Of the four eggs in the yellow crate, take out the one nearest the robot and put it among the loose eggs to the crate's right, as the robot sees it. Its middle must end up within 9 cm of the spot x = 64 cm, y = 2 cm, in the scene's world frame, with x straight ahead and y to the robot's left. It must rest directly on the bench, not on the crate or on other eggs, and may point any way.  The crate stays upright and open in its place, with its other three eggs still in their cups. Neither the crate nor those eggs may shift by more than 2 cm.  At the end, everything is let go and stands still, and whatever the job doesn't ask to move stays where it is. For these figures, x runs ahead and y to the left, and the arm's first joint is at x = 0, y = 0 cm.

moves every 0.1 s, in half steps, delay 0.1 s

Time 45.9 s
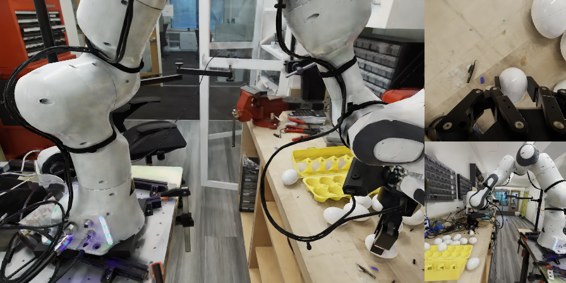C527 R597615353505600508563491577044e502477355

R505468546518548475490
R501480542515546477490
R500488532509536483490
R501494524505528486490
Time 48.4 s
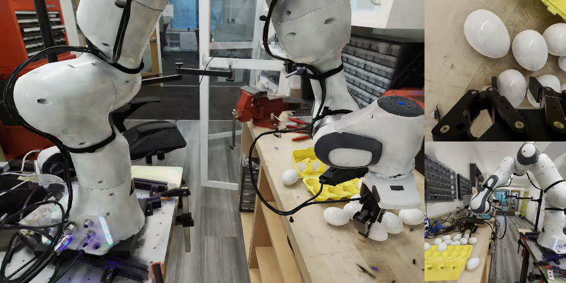C527 R601618364523596516579472554053e503478355

R488496497
R490494499
R488482497
R488470497
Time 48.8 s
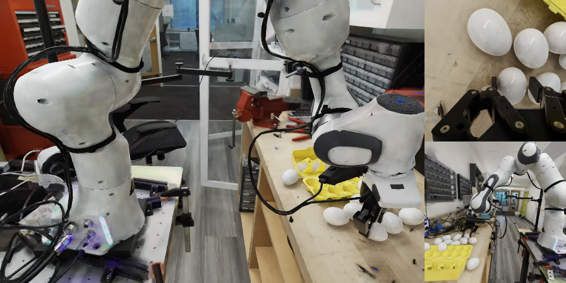C527 R600617364523596515579472554053e502476356

R484454493
R480440493
R471432476498494506500
R464426462495488510500
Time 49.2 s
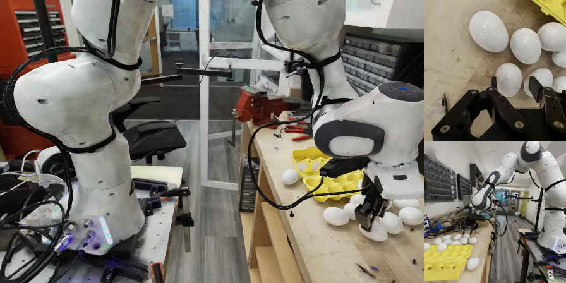C527 R599610363523596514579473555053e498472357

R456446433487472517500
R453466411481458523500
R456496405476454525500
R465518410478454525500
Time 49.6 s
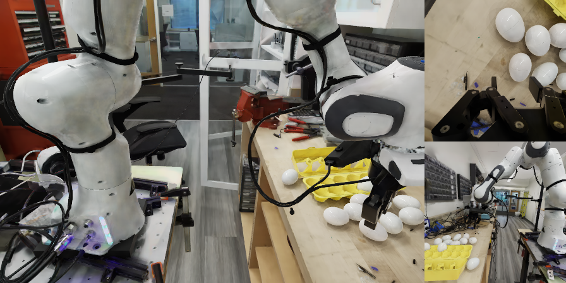C527 R592602352512599508572486567053e492467357

R478530431483460521500
R489538447487466517500
R502536466493476512500
R509534479496482508500
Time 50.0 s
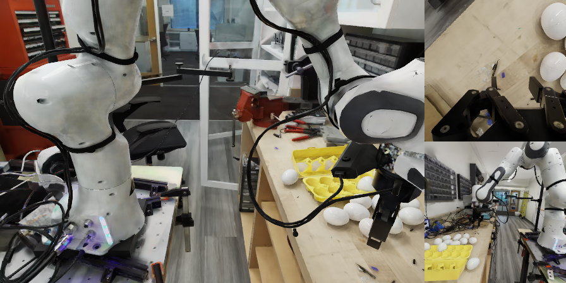C527 R586605342502600500562498578053e492468356

R513528489500486506500
R514520493500490504500
R516516495500492504500
R516514497500492502500
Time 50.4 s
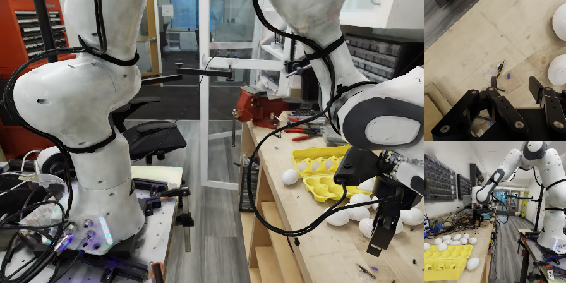C527 R586606341501600500561500579053e493469355

R516514497500492502500
R514514497502492502500
R514514497502494502500
R510510499
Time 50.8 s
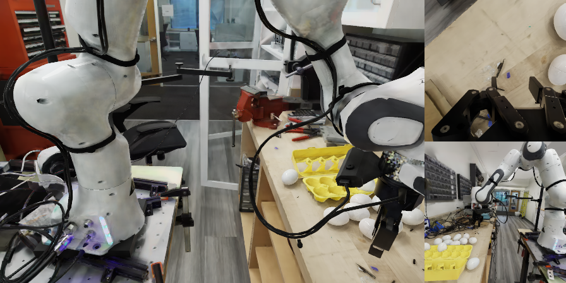C527 R587607341500600500559500581053e494469355

R506506498
hold
hold
R498496500
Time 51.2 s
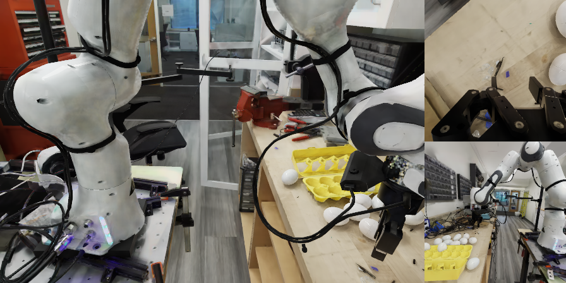C527 R588609341500600500558500582053e496471354

R496496500
R496496500
R496496502
R496496502
R498496504
R498496504
R496496504
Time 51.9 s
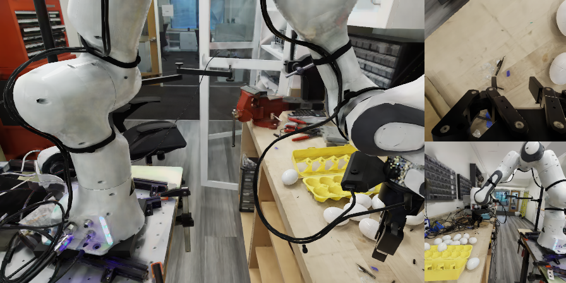C527 R588609340500600500558500581053e496471354

R496496504
R496496502
R496498502
R496498502
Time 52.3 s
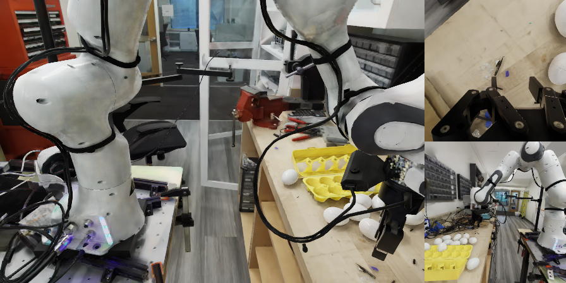C527 R588608341500600500558500582053e496471354

R496500502
hold
hold
hold
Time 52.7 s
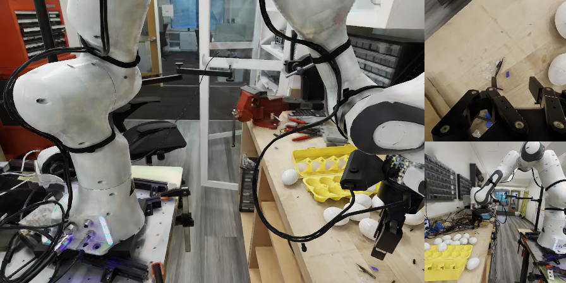C527 R588608341500600500558500582053e495471354

hold
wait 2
R502502498500500500461
R504506498500500500461
R506514496500498500464
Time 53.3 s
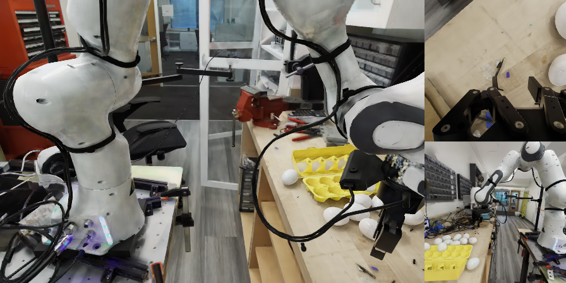C527 R588608341500600500558500582046e495471354

R510522495500498500473
R512534493500494500482
R517546491500492500491
R521554489500492498500
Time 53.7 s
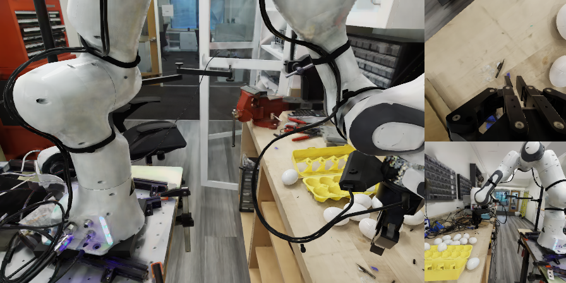C527 R587610341499600500557500582014e496471354

R527556488498492498500
R527554488498492498500
R527552490498494498500
R525546489
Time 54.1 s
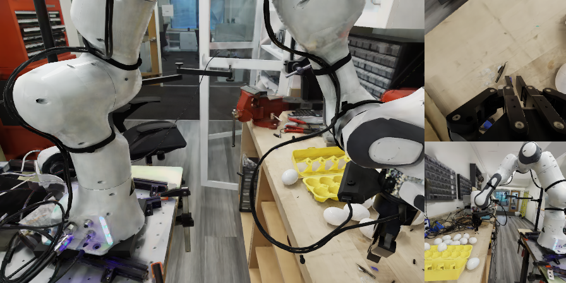C527 R587616341499600501555500584014e499474353

R523542487
R523536487
R521532487
R521528487
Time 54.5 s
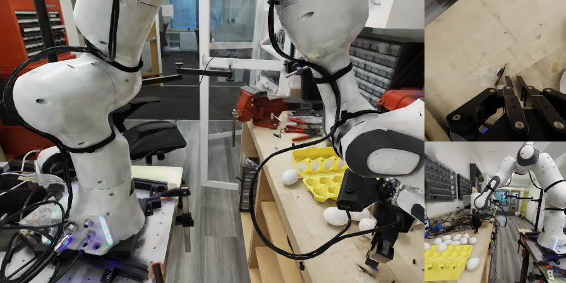C527 R588619341499600502555499584014e501476352

R519524487
R519520487496496498500
R519518487496496498500
R519518487496496498500
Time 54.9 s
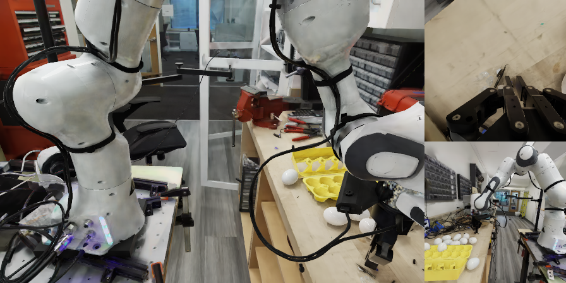C527 R588620341499600502555499584014e502477352

R519518487496496498500
R517516487496498498486
R511512491498498500486
R506506494498500500489
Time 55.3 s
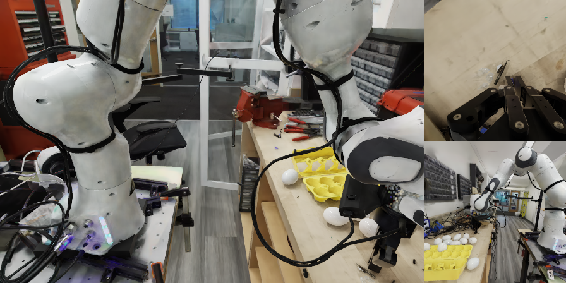C527 R590622339500600500554500584006e503478351

R502504498498500500495
R498504500500500500495
R496504502500500500495
R496504502
R496504502
R496504502
R496504502
R496504502
R496504502
R496504502
R496504502
R496502502
R496502502
R496502502
R496502502
R496502502
R496502502
R496502502
R496502502
R496502502
R496498502
R498492502
R497482510500492502495
R499470518500484502495
